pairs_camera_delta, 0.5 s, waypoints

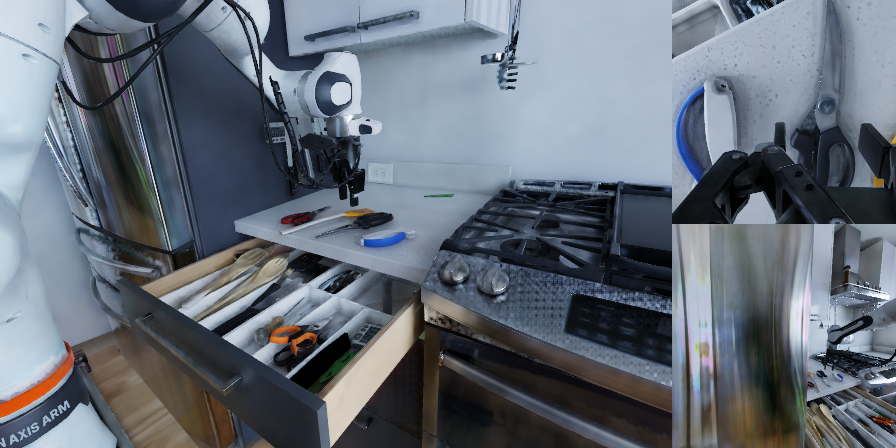R 34 -64 888, 7 91 41, -44 -34 83, 57. Camera 336, -7 -94 -34

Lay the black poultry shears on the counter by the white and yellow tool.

position x=+2 y=-1 z=+3 rotation rx=+0.2 ry=+0.1 rz=-0.1 grip=+1
